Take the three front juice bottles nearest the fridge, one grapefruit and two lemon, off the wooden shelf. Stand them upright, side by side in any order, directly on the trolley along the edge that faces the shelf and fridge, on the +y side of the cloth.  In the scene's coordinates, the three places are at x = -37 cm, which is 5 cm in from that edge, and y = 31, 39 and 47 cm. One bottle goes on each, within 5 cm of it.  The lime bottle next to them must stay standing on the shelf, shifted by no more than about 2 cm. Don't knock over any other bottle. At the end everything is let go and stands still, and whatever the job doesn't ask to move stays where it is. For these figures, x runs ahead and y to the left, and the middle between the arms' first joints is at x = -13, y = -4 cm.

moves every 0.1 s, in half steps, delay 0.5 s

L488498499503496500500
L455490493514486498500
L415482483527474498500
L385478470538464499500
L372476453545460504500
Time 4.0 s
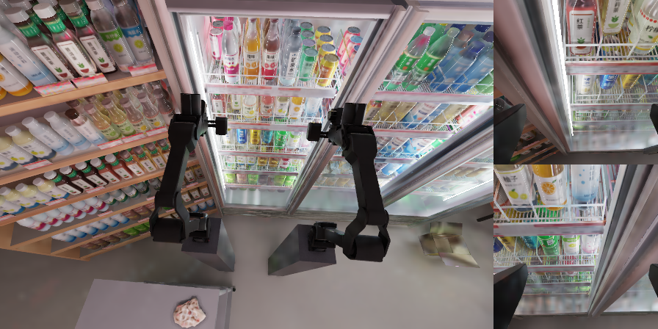C560 R574650373505566575600502491085 L458651385506566575600500492086

L376478438544458508500
L393484433540462510500
L419488441533468513500
L452492461521480509500
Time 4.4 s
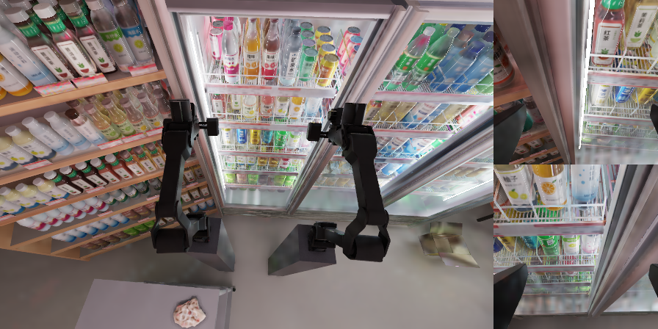C560 R574650373505566575600502491085 L446649383496556583600500505086

L483496482508492503500
L496498495
hold
hold
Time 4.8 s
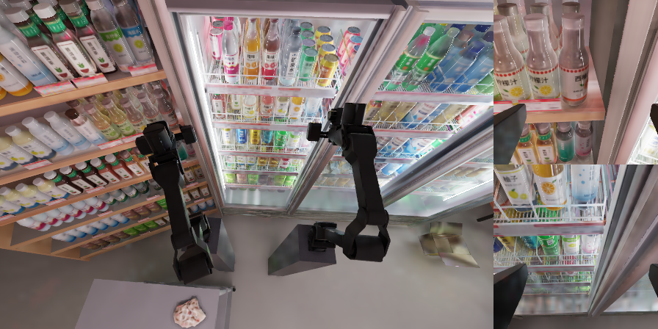C560 R574650373505566575600502491085 L423645371470529591595499532086

hold
L496496505
L485496516497500500500
L466498535493500500500
